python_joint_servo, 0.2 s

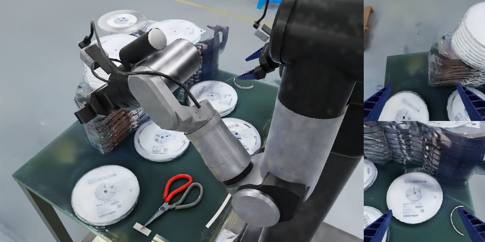R joints 49 -21 13 -143 -6 30 -88, 243 -229 147, 81 10 -58, 14 -99 3, 103. L joints -8 8 8 -137 14 84 93, 438 224 255, 80 -11 -59, -14 -99 0, 103. Camera -21 601 733, 37 -61 -70, -86 -51 -1
right.servo_j([0.849, -0.368, 0.221, -2.499, -0.107, 0.522, -1.531])
right.gripper.move(0.103)
left.servo_j([-0.133, 0.140, 0.132, -2.398, 0.242, 1.461, 1.615])
left.gripper.move(0.103)

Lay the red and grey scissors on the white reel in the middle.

left.servo_j([-0.126, 0.127, 0.130, -2.406, 0.227, 1.480, 1.593])
